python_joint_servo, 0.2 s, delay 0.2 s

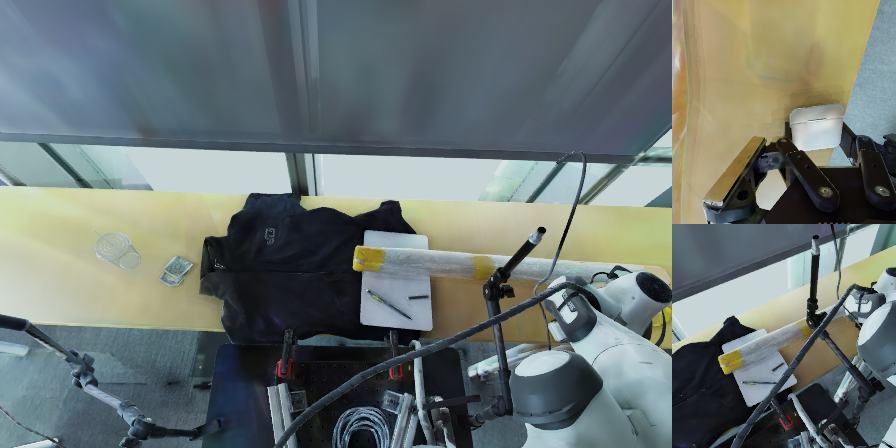R joints -67 71 18 -69 -24 136 -144, 426 -590 13, 0 0 -100, -98 -20 0, 53. Camera 145 13 1029, 50 3 -87, 6 -100 0
arm.servo_j([-1.164, 1.233, 0.310, -1.207, -0.426, 2.381, -2.514])
arm.gripper.move(0.053)

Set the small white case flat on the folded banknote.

arm.servo_j([-1.191, 1.126, 0.335, -1.301, -0.430, 2.361, -2.510])
arm.gripper.move(0.013)
